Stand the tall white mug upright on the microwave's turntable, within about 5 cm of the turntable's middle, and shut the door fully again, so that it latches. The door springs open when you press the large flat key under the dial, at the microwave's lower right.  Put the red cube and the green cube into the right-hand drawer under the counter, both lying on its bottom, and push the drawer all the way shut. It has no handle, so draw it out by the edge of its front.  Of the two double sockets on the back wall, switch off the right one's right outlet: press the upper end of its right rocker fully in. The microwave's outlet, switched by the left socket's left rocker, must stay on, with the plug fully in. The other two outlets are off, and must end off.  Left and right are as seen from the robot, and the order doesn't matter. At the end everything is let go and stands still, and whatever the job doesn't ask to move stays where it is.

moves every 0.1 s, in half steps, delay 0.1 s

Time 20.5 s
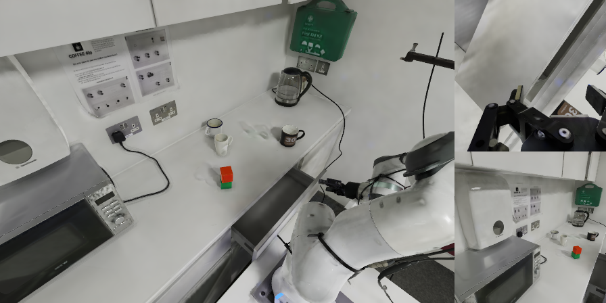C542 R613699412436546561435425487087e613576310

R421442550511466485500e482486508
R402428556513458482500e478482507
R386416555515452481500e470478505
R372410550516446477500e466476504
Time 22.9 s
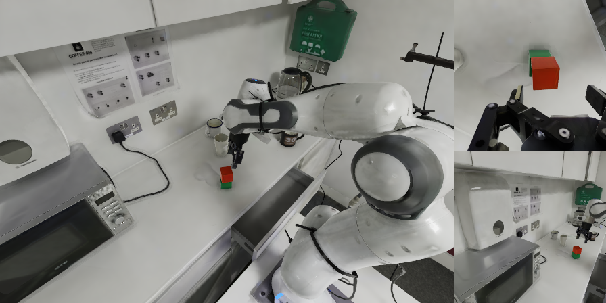C542 R506655404479597492517496402087e578559309

R496480502508496500500
R499480501507498501500
R497480503506498503500
R496480502507498504500
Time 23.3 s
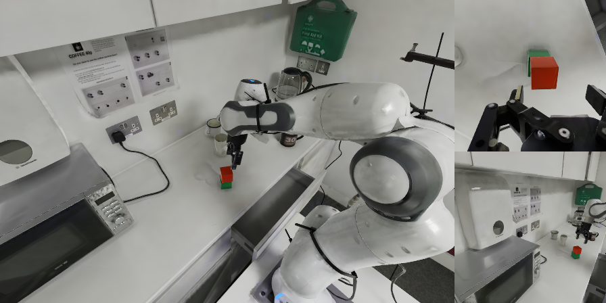C542 R506655404481598493519497402087e577559308

R494480503507498504500
R494480503507498504500
R494482503504498504500
R496486502504498504500
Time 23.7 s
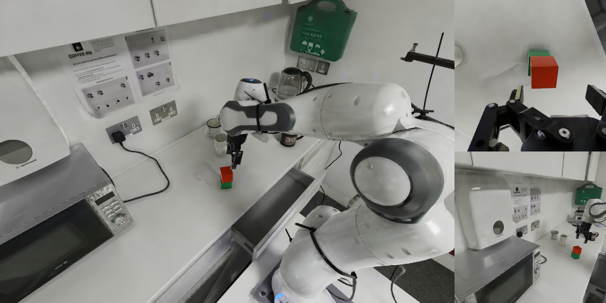C542 R505654404481598494519498402087e577559307

R497492503
hold
hold
R500506500
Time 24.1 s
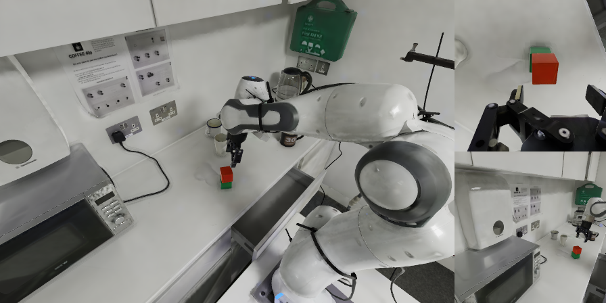C542 R505652404480598495519499402087e578559306

R500506500
R500506500
R500506500
R500504500
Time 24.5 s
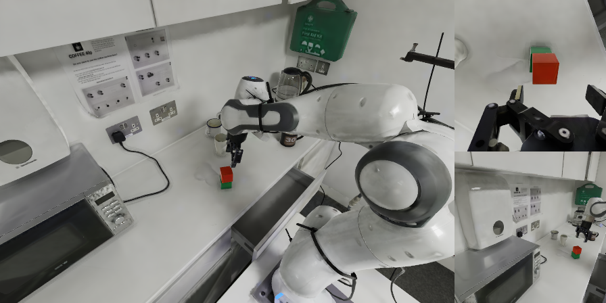C542 R505652404480598496520500402087e578559306

hold
hold
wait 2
R496528504
R493554507
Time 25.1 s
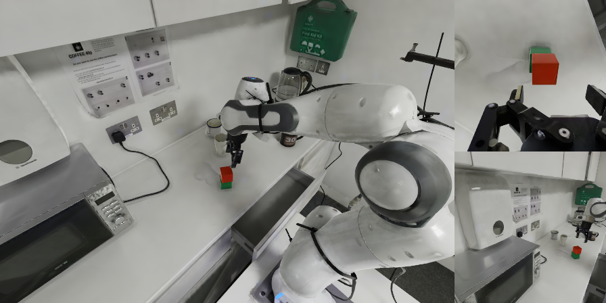C542 R505653404480598496520500402087e578559307

R490576507
R487580505497502500500
R486572503
R485548502
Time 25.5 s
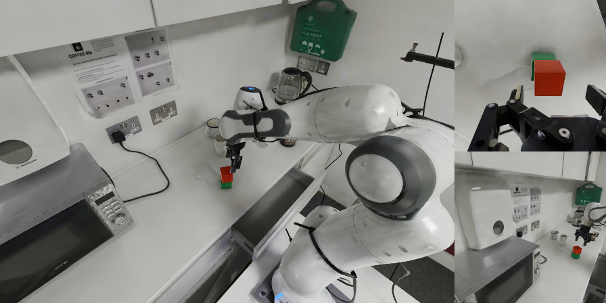C542 R505662405481598497520501402087e575559309

R484536499
R483526498
R481524496
R483522495
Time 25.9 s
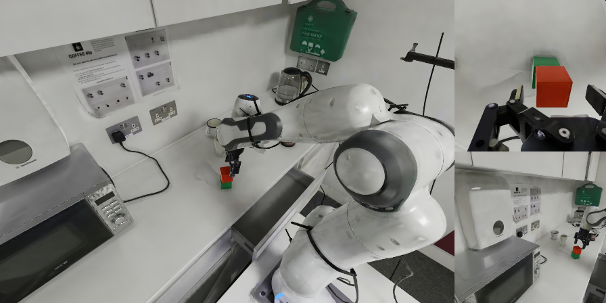C542 R504669405482598497520500402087e571558312

R484522496
R484520496
R484520496
R484520496
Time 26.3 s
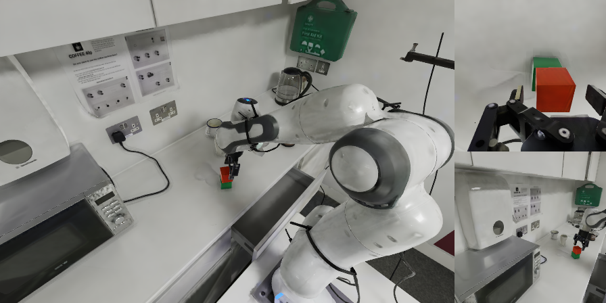C542 R503672405481598497520500402087e570558313

R486514498
R489510498
R489504498
R489502498
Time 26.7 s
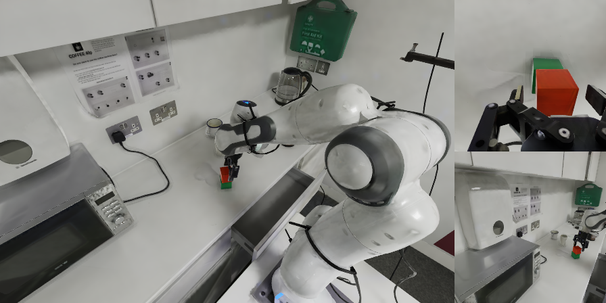C542 R503674405482598496520500402087e569558314

R489500498
R489500498
R490500499
R493500499
